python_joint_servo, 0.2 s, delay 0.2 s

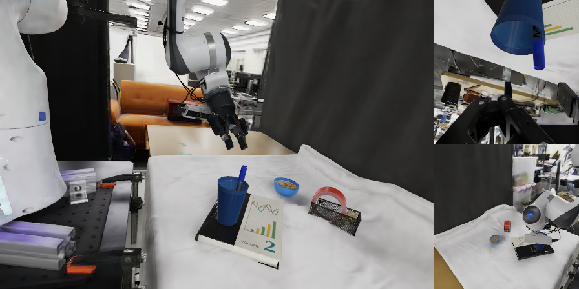R joints -13 29 48 -129 -69 103 141, 462 110 239, 21 -70 -68, 90 41 -14, 55. Camera 207 -447 429, 32 90 -30, 95 -29 14
arm.servo_j([-0.235, 0.510, 0.834, -2.253, -1.202, 1.794, 2.463])
arm.gripper.move(0.055)

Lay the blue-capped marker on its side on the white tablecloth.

arm.servo_j([-0.154, 0.614, 0.771, -2.167, -1.247, 1.712, 2.550])
